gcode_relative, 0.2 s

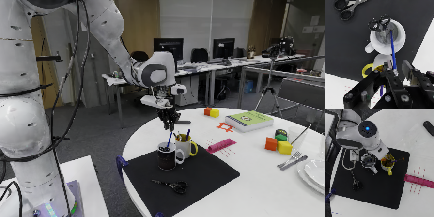R 504 80 178, 4 -3 -100, -30 95 -4, 26. Camera 125 -579 576, 44 82 -37, 88 -48 -3

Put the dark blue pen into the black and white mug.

G91 G1 X-0.3 Y-0.4 Z-0.3 A0.0 B0.0 C0.0 S26.5
